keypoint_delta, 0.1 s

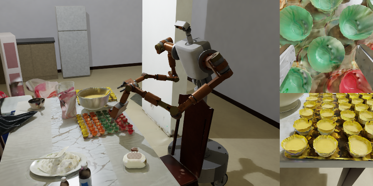R -187 772 2211, -88 36 -31, -34 -2 94, 84. L -184 791 1603, -40 90 16, 38 0 93, 50. Camera 857, 0 34 94, 100 0 0

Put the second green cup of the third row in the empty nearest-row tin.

R500501502498500504502500496 L500500500502501504498501496
